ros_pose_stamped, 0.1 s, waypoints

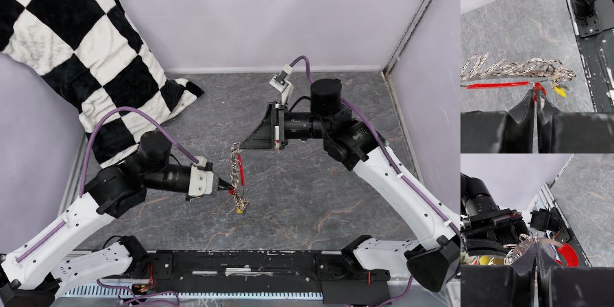R 202 -3 360, 14 96 -22, 54 -26 -80, 1. L 121 38 307, 0 -95 -32, -95 10 -31, 2. Camera -164 9 963, 49 3 -87, 1 -100 -3
right_pose: {position: {x: 0.2024, y: -0.0032, z: 0.3602}, orientation: {x: -0.761, y: -0.180, z: -0.227, w: 0.580}}
right_gripper: {position: 0.0014}
left_pose: {position: {x: 0.1215, y: 0.0385, z: 0.3066}, orientation: {x: 0.473, y: -0.662, z: 0.475, w: 0.336}}
left_gripper: {position: 0.0016}

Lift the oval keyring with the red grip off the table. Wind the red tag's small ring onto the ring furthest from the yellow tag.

right_pose: {position: {x: 0.1804, y: -0.0014, z: 0.3282}, orientation: {x: -0.788, y: -0.185, z: -0.167, w: 0.564}}
right_gripper: {position: 0.0000}
left_pose: {position: {x: 0.1495, y: 0.0388, z: 0.3206}, orientation: {x: 0.476, y: -0.661, z: 0.512, w: 0.274}}
left_gripper: {position: 0.0000}
